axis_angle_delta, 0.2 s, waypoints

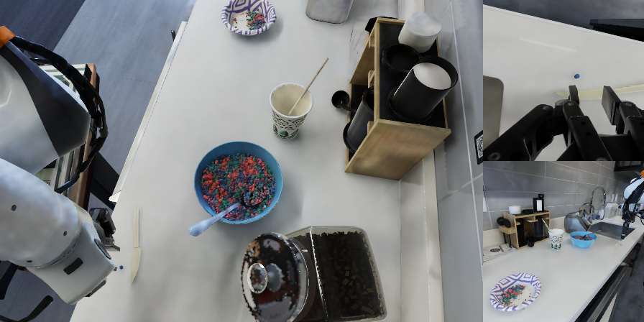R 279 -352 65, 1 1 -100, 8 100 1, 31. Camera 512 -469 651, 2 45 -90, 100 -7 -1

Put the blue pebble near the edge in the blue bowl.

position: -0.2 -0.3 -2.8; rotation: -0.89 0.01 0.46 0.5; gripper: 3.0
